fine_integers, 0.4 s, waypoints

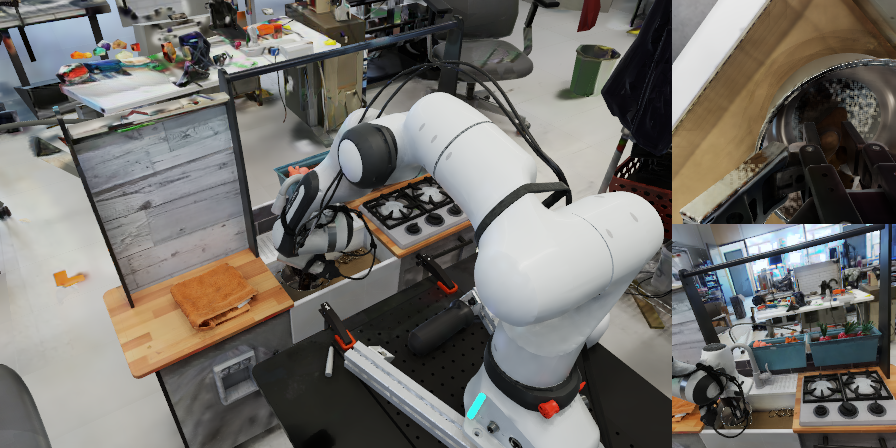R 643 48 43, 7 14 -99, 73 66 15, 23. Camera -240 464 1072, 66 -39 -64, -51 -86 0
64346,4836,4326,12630,28539,2508,2264

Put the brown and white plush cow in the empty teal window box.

63874,5271,13644,12306,28577,2335,6
